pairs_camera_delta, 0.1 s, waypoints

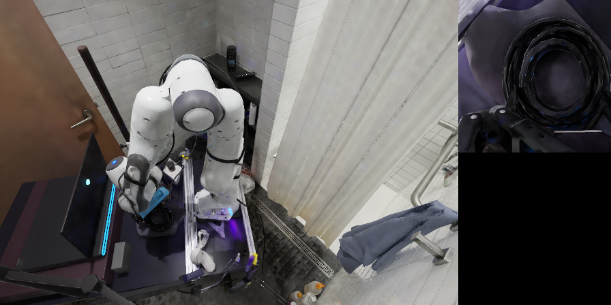R -328 280 971, 19 72 67, -62 62 -49, 88. Camera 986, 0 -63 -78

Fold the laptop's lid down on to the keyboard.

position x=-3 y=-36 z=-45 rotation rx=+0.0 ry=-0.6 rz=-0.1 grip=+1
